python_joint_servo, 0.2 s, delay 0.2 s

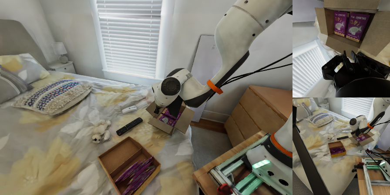R joints 37 20 3 -129 -76 142 63, 492 295 179, 57 -27 -77, -47 66 -58, 28. Camera 26 615 624, 74 -36 -56, -42 -91 4
arm.servo_j([0.642, 0.356, 0.052, -2.259, -1.318, 2.484, 1.093])
arm.gripper.move(0.028)

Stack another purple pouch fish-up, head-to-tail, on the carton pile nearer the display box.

arm.servo_j([0.687, 0.280, 0.153, -2.349, -1.351, 2.713, 0.925])
arm.gripper.move(0.029)
